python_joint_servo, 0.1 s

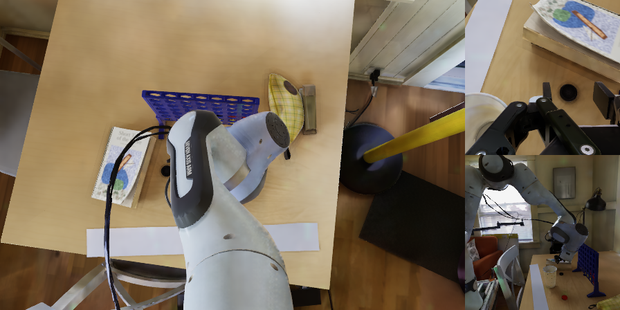R joints 13 23 -9 -122 59 125 40, 528 180 127, -9 66 -75, 98 17 4, 49. Camera 420 41 968, 16 -1 -99, -6 -100 0
arm.servo_j([0.225, 0.405, -0.149, -2.129, 1.035, 2.175, 0.705])
arm.gripper.move(0.049)

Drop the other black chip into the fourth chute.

arm.servo_j([0.164, 0.546, -0.121, -2.033, 1.154, 2.127, 0.677])
arm.gripper.move(0.048)
